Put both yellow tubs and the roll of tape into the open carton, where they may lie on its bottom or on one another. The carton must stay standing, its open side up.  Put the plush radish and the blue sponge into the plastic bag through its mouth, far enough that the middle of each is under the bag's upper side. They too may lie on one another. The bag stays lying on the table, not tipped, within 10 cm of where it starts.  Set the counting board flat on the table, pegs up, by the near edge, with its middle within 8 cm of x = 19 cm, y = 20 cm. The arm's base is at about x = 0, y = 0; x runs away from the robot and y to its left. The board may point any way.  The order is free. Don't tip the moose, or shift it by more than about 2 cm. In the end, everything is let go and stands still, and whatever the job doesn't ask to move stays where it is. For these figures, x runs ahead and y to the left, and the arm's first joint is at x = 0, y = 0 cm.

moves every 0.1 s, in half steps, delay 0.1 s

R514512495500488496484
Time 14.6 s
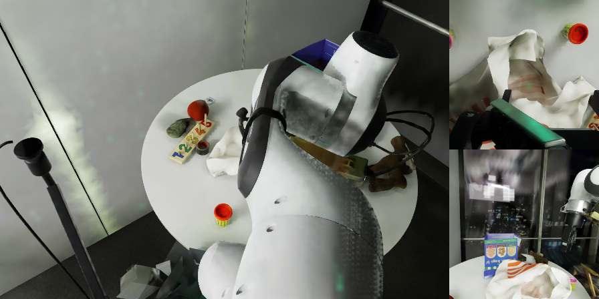C550 R542657369483597515404480520087e509589247

R528522493500476490484
R553542486497458482486
R573556485495442478500
R583566484495432476500
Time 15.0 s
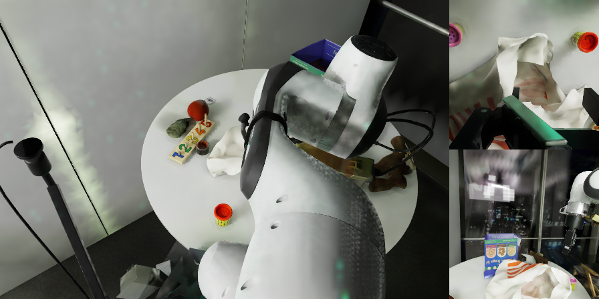C550 R546661367486598512401485508071e510589247

R585570484493428476500
R585572484491426478500
R583570484489426478500
R583570486487424481500
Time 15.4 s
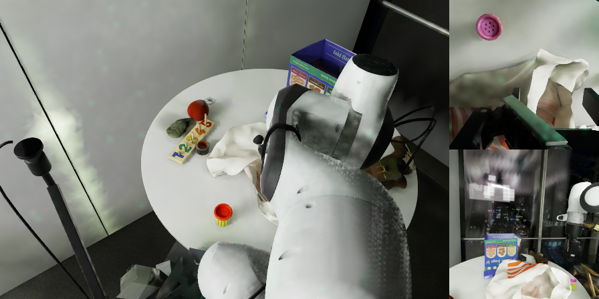C550 R559671363496600504403497474071e514585251

R585568486485424483500
R585568486483424485500
R585568486481424485500
R574560491483436489500
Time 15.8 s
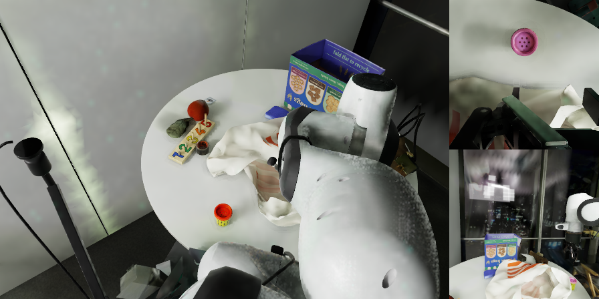C550 R572681360506600495420502441071e519580257

R560550495486446491500
R538530500492464494500
R524516505496478496500
R514504505500488498500
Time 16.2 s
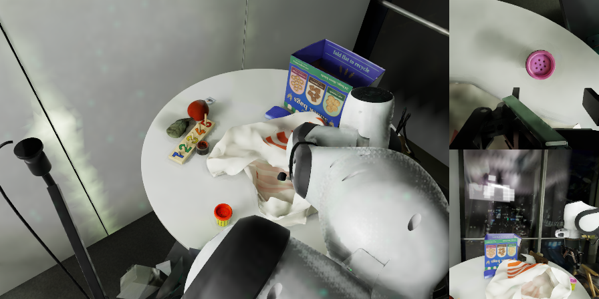C550 R579689358512599490436499423071e522576264

R510498508502492500500
R510496508502494500500
R510496508504494500500
R508496508
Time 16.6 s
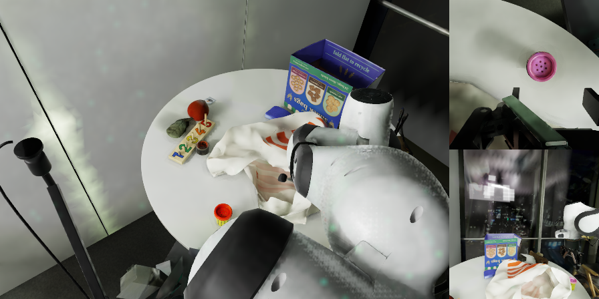C550 R580689358512599489438499421071e523576265

R506496506
R504496504
R502496502
hold
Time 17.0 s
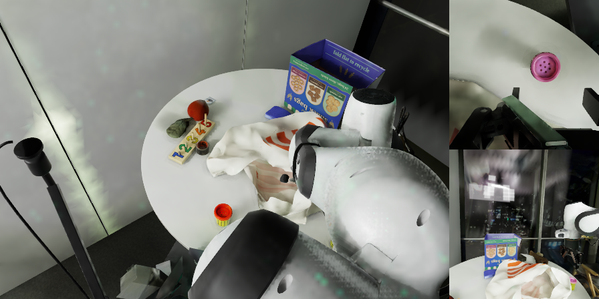C550 R581689359512599491440500420071e523576265

hold
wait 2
R502528492498494500500
R505558486498488500500
R505578484500486500500
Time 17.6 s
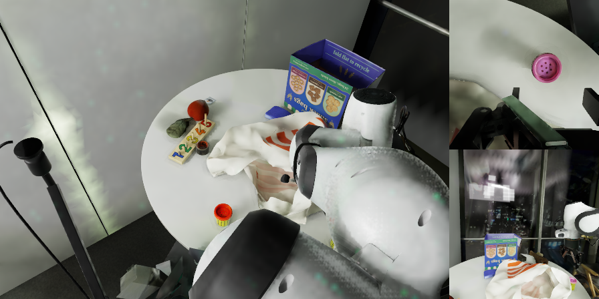C550 R582690358513599491441500419071e524576265

R503588480498488500500
R501584480498490500500
R503572482498492500500
R505560484498494500500
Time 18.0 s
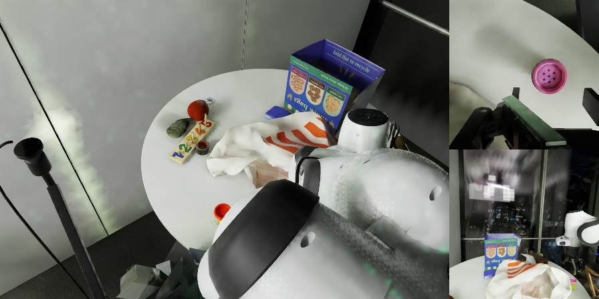C550 R582700357514599492447501415071e526574270

R505550486
R503544486
R503538488
R501534488e515494525
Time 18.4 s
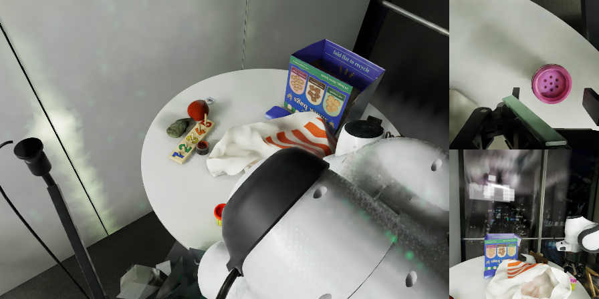C550 R583706356514599492449500414071e528572276

R501532488e515496521
R500530490500500502500
R494530492
R492524494
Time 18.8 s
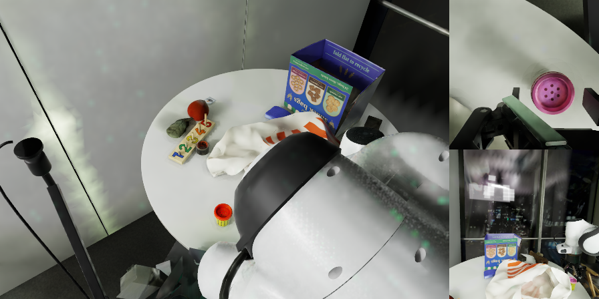C550 R585710355514599492450500413071e530571279

R492518494
R492514496
R492510496
R492510496
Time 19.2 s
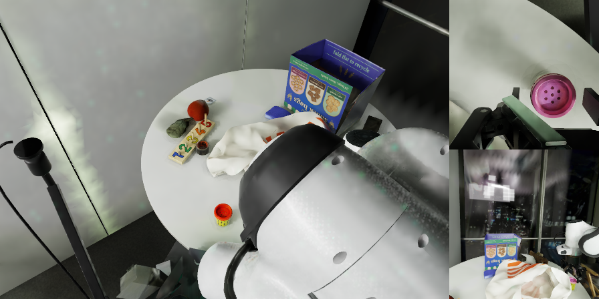C550 R585711355514599491450499413071e531571281

R492508496
R492508496
R494506498
R496504498
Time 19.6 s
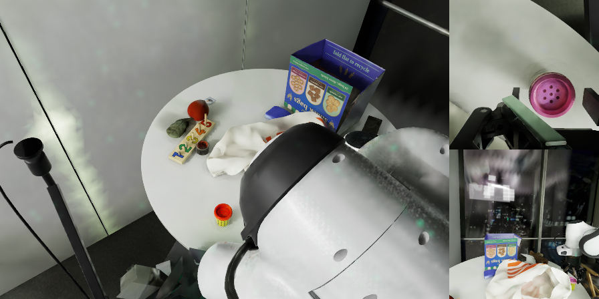C550 R584712355514599492450499413071e531570281

hold
hold
hold
hold
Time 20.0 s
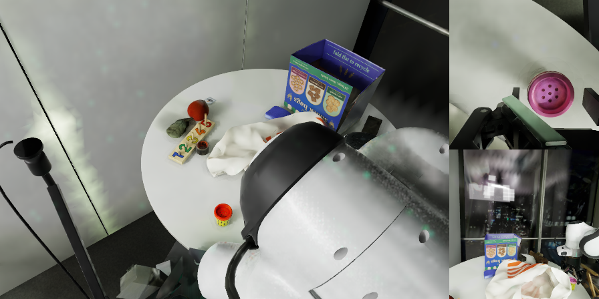C550 R583713355513599492450500414071e532570282

hold
R500498500500500500460
R500498500500500500460
R500498500500500500460
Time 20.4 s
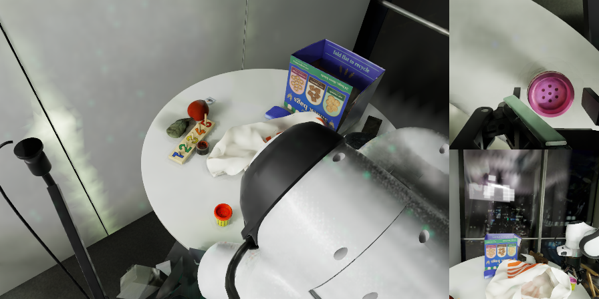C550 R583713355513599492449500414064e532570282

R500498500500500500460
R500498500500500500460
R500498500500500500460
R500498500500500500460
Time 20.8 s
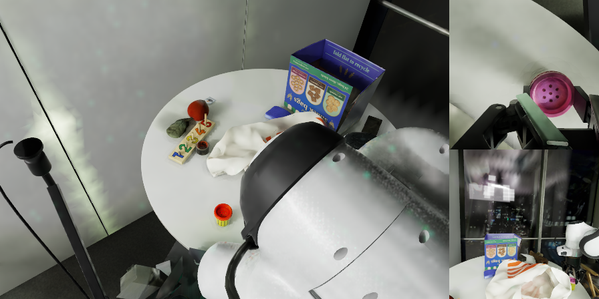C550 R583712355513599492449500414050e531571281

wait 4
R500474502
R500448506500498500490
R503410526500492500490
R502376548502486502490
R501368578502478506490
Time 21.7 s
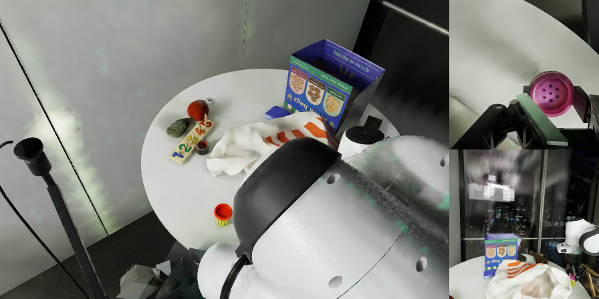C550 R585707356515599492450500413050e530572277

R500372598502472508490
R501392616502468508490
R502410628498466508490
R504426634496464508490
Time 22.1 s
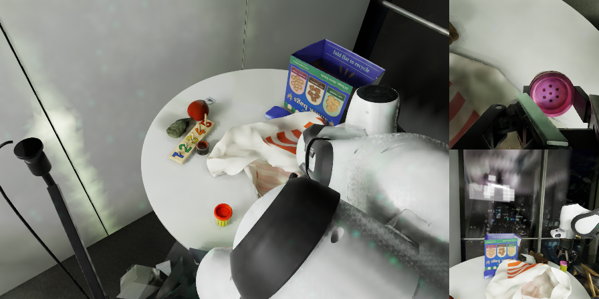C550 R586687373514599499462505408050e532573273

R510436640494464506490
R514442643494464506490
R519444645494464506490
R519444647494464506490
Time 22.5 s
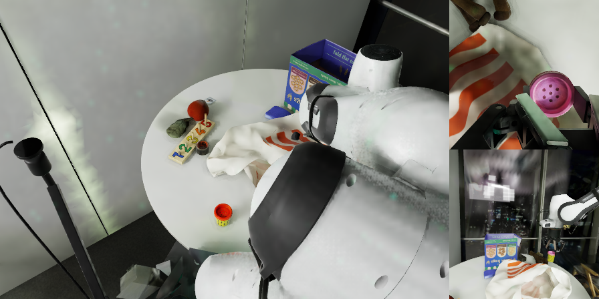C550 R586677390513599504476507403050e536571282

R519444649494464504490
R519442651494462504490
R517442651494462502490
R515442653494462502490
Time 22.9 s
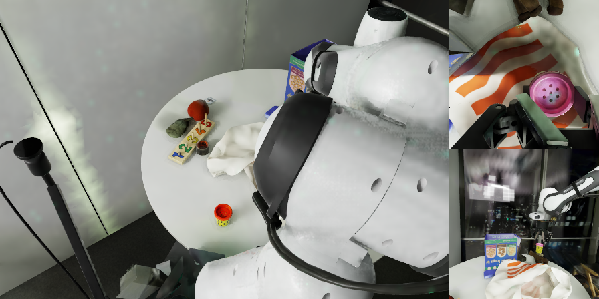C550 R589668410511599507492508401050e537569298

R515442655496462502490
R513444658496462500490
R513444658496462500490
R511444660496462500490
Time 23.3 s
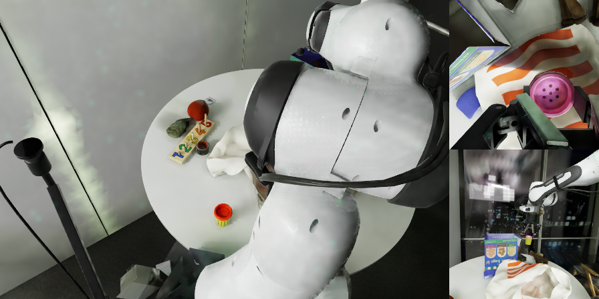C550 R591657433510599511510510401050e535571317

R509444662498460500490
R509444664498460498490
R511446664498460498490
R508460668498460498490
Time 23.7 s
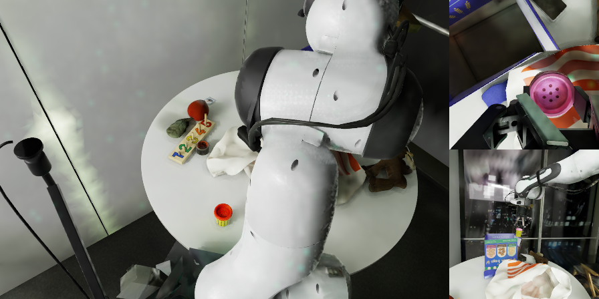C550 R593648451509599514525512404050e534576333

R506472672498458500490
R502514638498466500490
R499548606498472500490
R493550568498480502490
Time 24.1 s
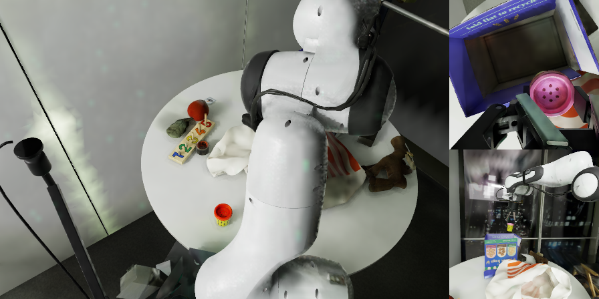C550 R596644471509598517539512409050e537588350

R486536543496484504490
R483516531498488504490
R481504523500490506490
R477504519500490506490
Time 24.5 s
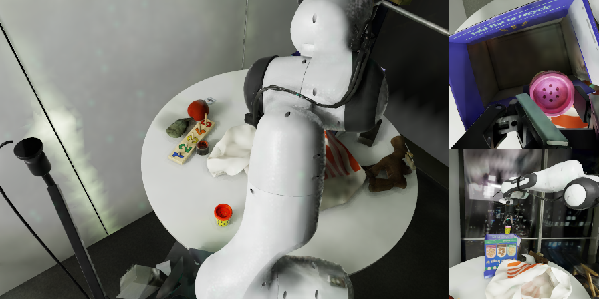C550 R598648475510598516542510410050e538592355

R477506517498490508490
R481508515498492506490
R491508512
R496506508
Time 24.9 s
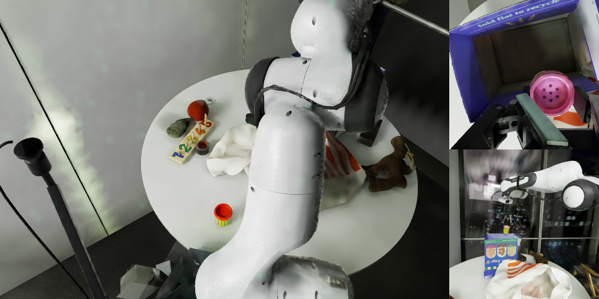C550 R595648476506599516545511411050e539594356

R500502504
hold
R500496498
R500498496
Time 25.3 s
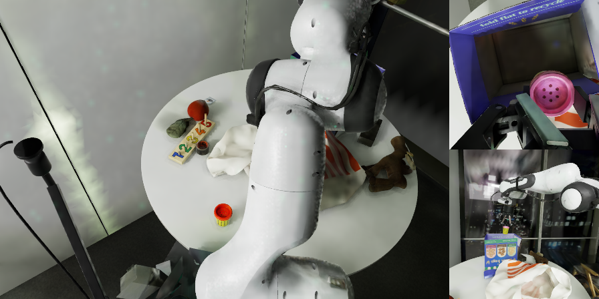C550 R595649477506599516545511412050e539595358

R498500496
R498500496
R498500496
R498500496
R498500496
R498500496
R502520496
R506540498496502502490
R512574499492502502490
R518602503490502502490
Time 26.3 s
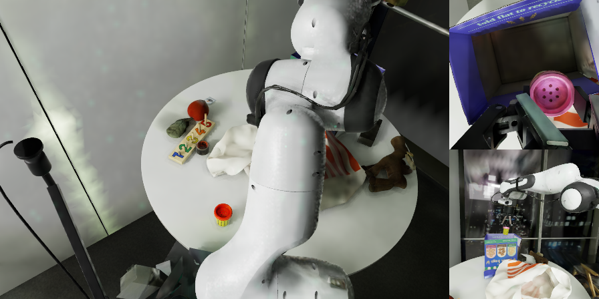C550 R595651477506599514545510411050e539596358

R520622509492502502490
R521630515
R519628521
R515624521502500498490
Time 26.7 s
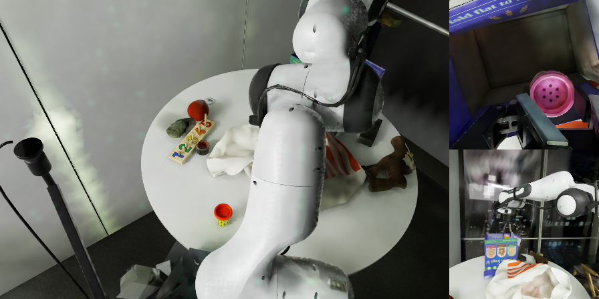C550 R597668476503600509544506410050e541600362

R511622522
R511620522
R511620522
R513622519
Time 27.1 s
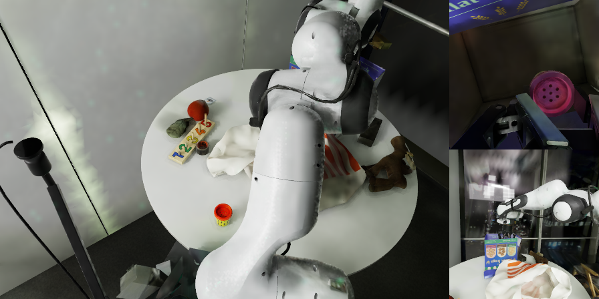C550 R598687478503600508543505410050e542605365

R513606517
R511590518e519534515
R509564516e518526509
R511542514
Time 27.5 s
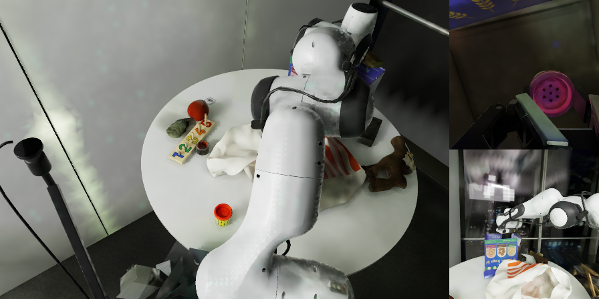C550 R598704480502600508543507410050e543611368

R514522507
R512510507502500494490
R512504505502498494490
R512504505502498494490
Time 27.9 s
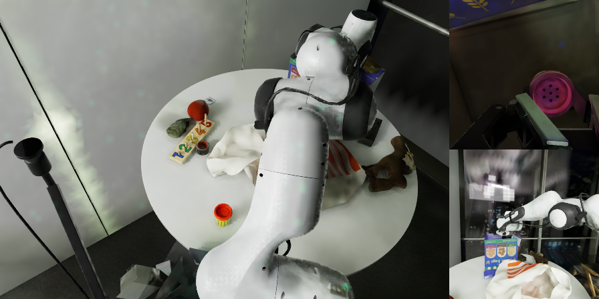C550 R598706480501600509543508410050e545612369

R512504505502498494490
R512504505502498492490
R510504506502500494490
R506504504
R502506502
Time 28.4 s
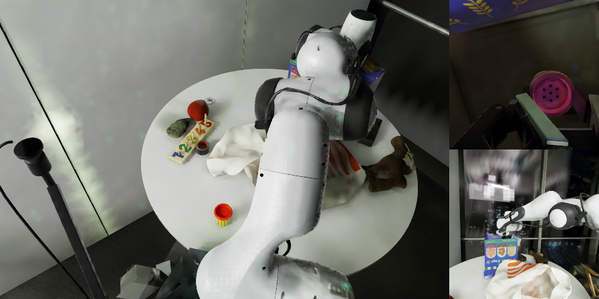C550 R599706481503599510544507411050e545613369

R502504500
hold
hold
hold
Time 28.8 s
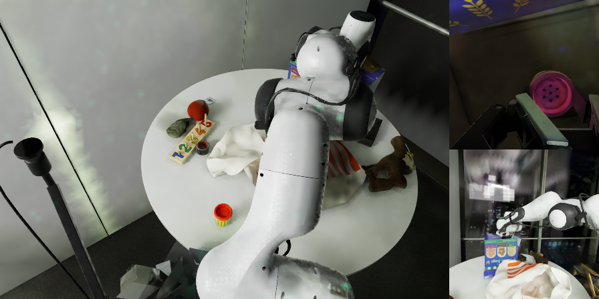C550 R600707481504599510544507411050e545613369

hold
hold
R498500498500500500516
R498500498500500500516
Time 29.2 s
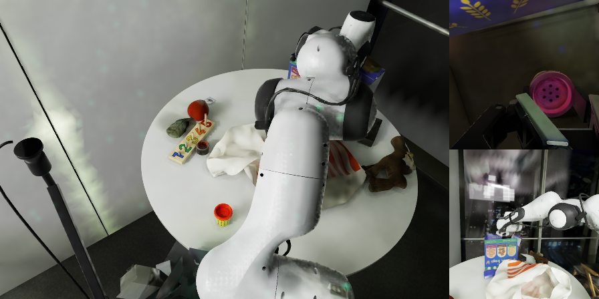C550 R600707481504599510544507410050e545613369

R498500498500500500516
R498500498500500500511
hold
hold
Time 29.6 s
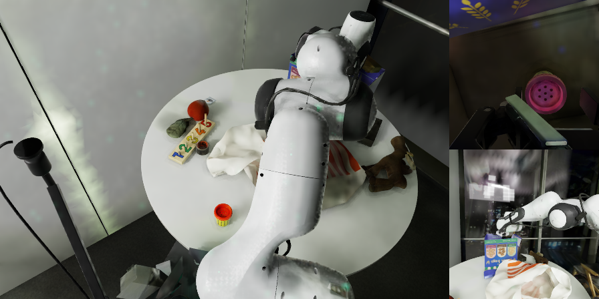C550 R600707481504599510544507410066e545613369

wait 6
R498470496
R498446494
R495402488
R491370480
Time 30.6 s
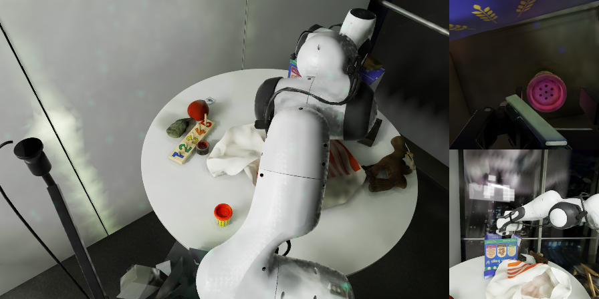C550 R600703482505599511544508410066e545611368

R489350472494500502500
R489342468494500502500
R493342470494500502500
R495346474494500500500
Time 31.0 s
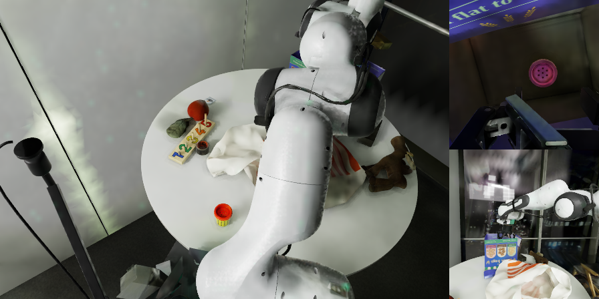C550 R598681480504599512544509411066e544603363

R497350482494502500522
R497352488496502498522
R460398496496524502520e496492494
R424444501498548504510e475482489
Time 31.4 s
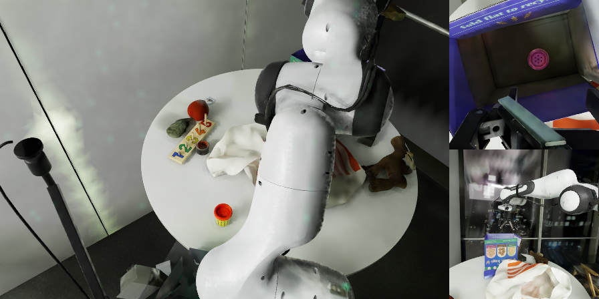C550 R597658477504599512542509410081e543597359

R390496503496564508500
R370530500494572510500
R364548494494576510500
R370550492496578508500
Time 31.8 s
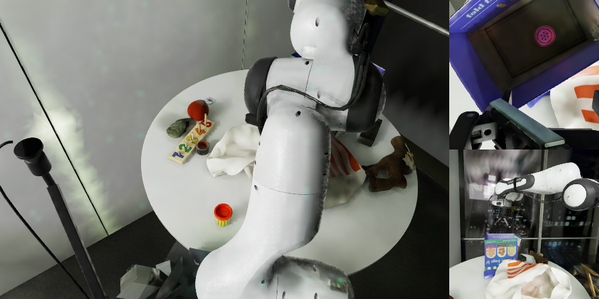C550 R581655478504599510512510401087e537594357

R377548489498580508500
R381544487498580506500
R383542487498582506500
R383540489498582506500
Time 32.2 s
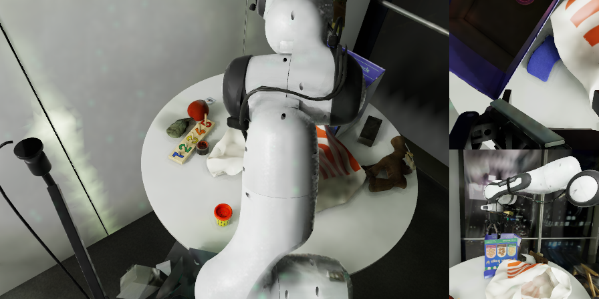C550 R559663479502600507471507405087e529592356

R386540493500582504500
R386540495500580504500
R386540497498580504500
R386540499498582504500
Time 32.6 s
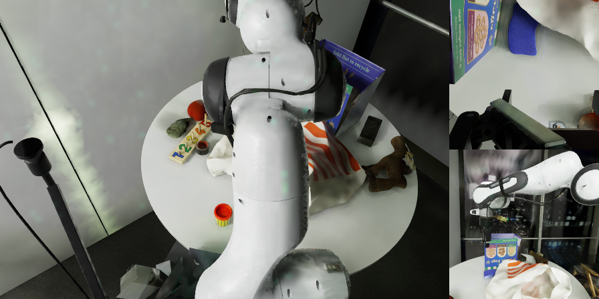C550 R535671477501600505431504428087e520591355

R386540503498582504500
R384544509500582502500
R382550513500582502500
R379552517500582504500
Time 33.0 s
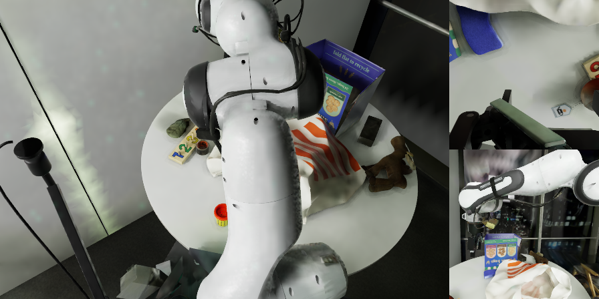C550 R518675476502600503409503458087e514591354

R379552519498582504500e453544530
R379550523498582504500e451552534
R377548528498582502500
R373548530498582502500
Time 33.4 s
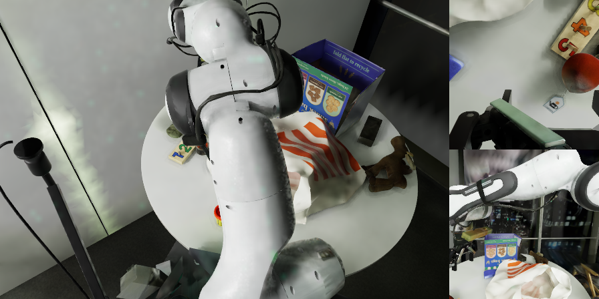C550 R499683475501600501400501499087e507595356

R389542527498570502500
R409536524496556502500
R447522522496536500500
R477510519496520500500
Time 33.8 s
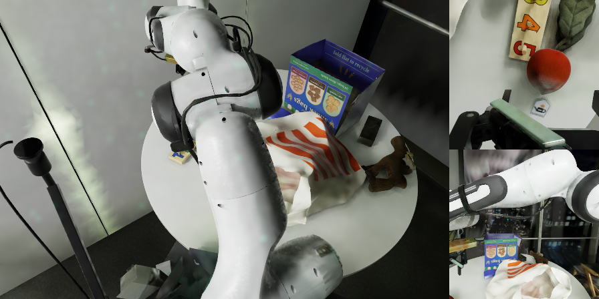C550 R482689476500600502405499532087e501600358

R495502516496510500500
R499498514496506500500
R496498510
R494500510
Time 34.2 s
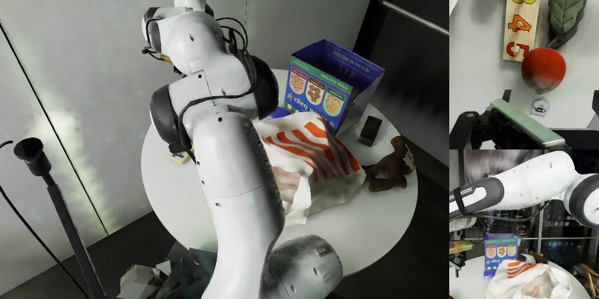C550 R481690477500600501408499539087e499603360

R493498512
R491494514
R491488514
R492486510
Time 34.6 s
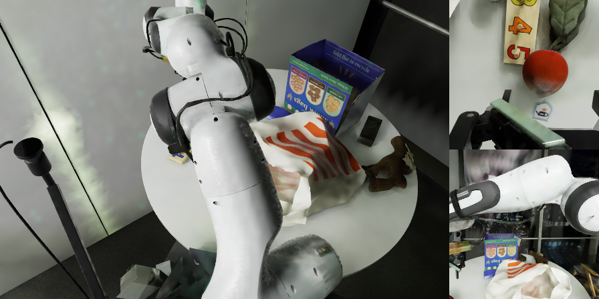C550 R481692477500600499408501539087e499605361

R496488504
R500492500
R504498498
R504500496
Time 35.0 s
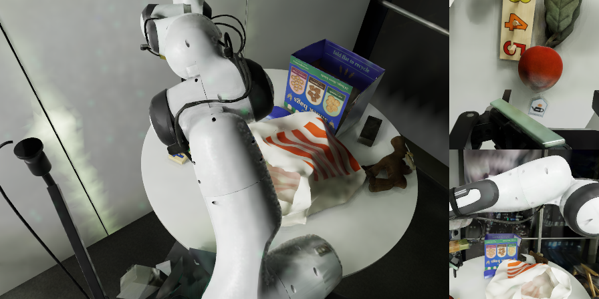C550 R480690479500600500408500539087e498606362

R502502496
R502502496
R502502496
R502502496
R502502496
R502502496
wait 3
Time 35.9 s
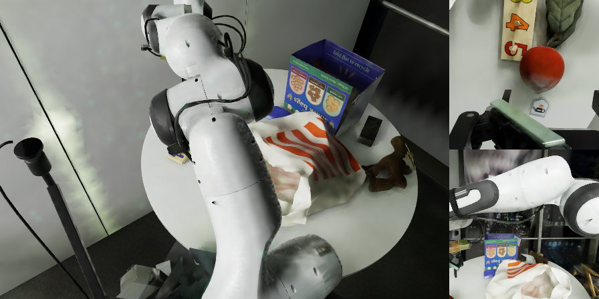C550 R480690478500600500408501539087e498606362

R498496498
R498496500
R500526500500504502500
R500556502500510502500
R502580504502514500500
R502598510502514500500
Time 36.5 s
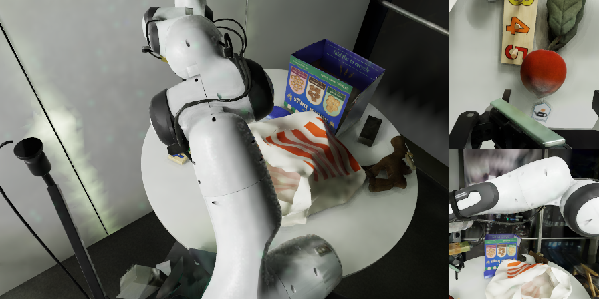C550 R481694477499600499409500541087e498606362

R499604512504514500500
R495586512504512500500
R493574512504510498500
R493560514504506498500
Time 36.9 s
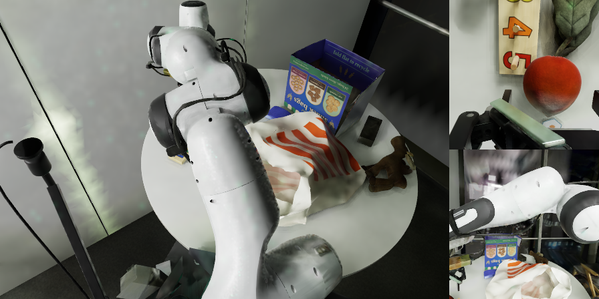C550 R482707477499600498411500545087e497609364

R493552514504506500500
R493540514504504500500
R493536514
R493534514
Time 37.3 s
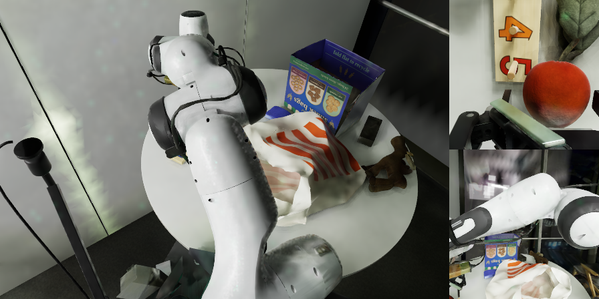C550 R482713477500600498411501546087e496612365

R493532514
R495532514
R495532514
R495532514
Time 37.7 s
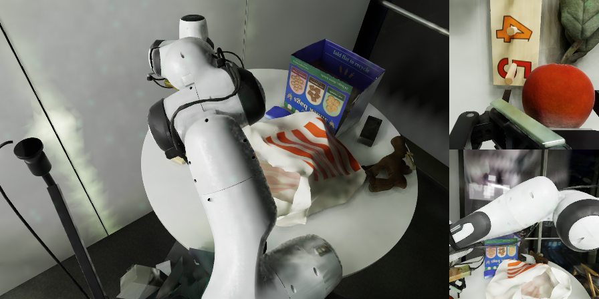C550 R482716477500600498411501546087e496613365

R495532514
R495526514
R495520514
R495516514
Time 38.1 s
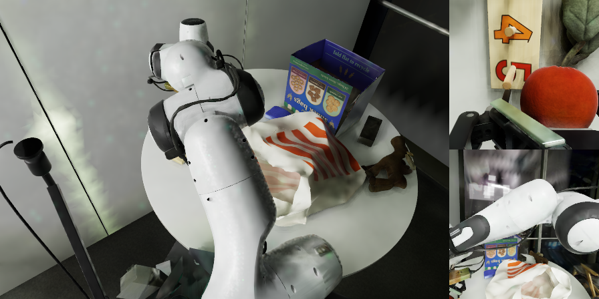C550 R482719477500600498411501546087e496614366

R495514514
R495512512
R496508510
R496502508
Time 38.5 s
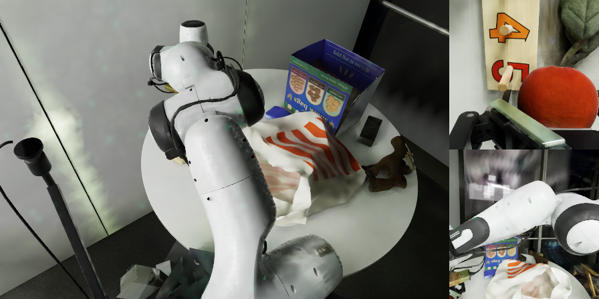C550 R481721478499600499412500547087e496615366

R498498506
R498496506
R500498504
hold
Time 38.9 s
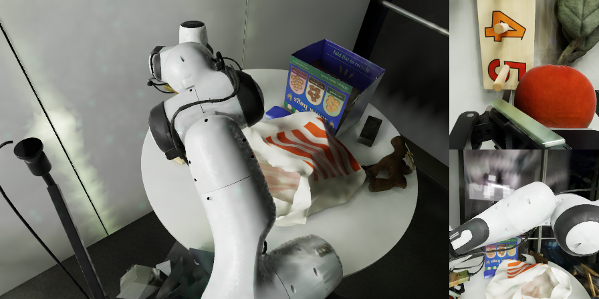C550 R481721479499600500412499547087e496616366

hold
hold
hold
hold
